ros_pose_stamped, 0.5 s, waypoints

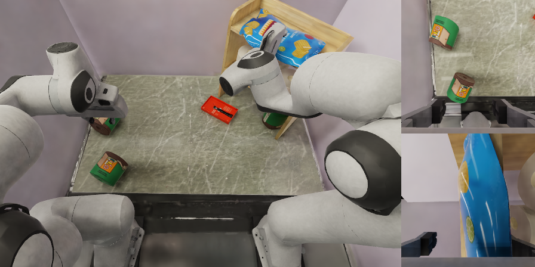R 565 -278 454, 70 -71 3, 4 0 -100, 77. L 326 343 315, -9 1 -100, -2 -100 -1, 59. Camera -102 18 952, 51 -3 -86, -1 -100 3
right_pose: {position: {x: 0.5651, y: -0.2784, z: 0.4545}, orientation: {x: -0.253, y: 0.650, z: -0.659, w: 0.281}}
right_gripper: {position: 0.0768}
left_pose: {position: {x: 0.3257, y: 0.3435, z: 0.3148}, orientation: {x: -0.999, y: 0.010, z: 0.045, w: 0.004}}
left_gripper: {position: 0.0587}

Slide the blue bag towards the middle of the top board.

right_pose: {position: {x: 0.5565, y: -0.2538, z: 0.4452}, orientation: {x: -0.269, y: 0.656, z: -0.653, w: 0.267}}
right_gripper: {position: 0.0778}
left_pose: {position: {x: 0.3257, y: 0.3434, z: 0.3145}, orientation: {x: -0.999, y: 0.009, z: 0.044, w: 0.004}}
left_gripper: {position: 0.0597}
